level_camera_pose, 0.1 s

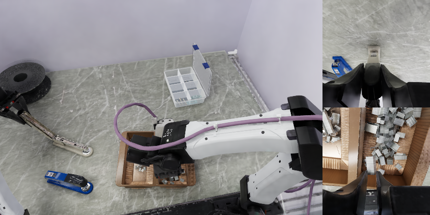R 16 636 276, -5 89 45, 99 -2 14, 14. L -470 605 449, 18 98 -6, 33 0 94, 27. Camera 711, 0 77 63, 100 0 0
R504659319495589545599498514014 L382651362518598494533500594027

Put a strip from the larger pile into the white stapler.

R503656319494589545599500514010 L382651362518598494533500594021
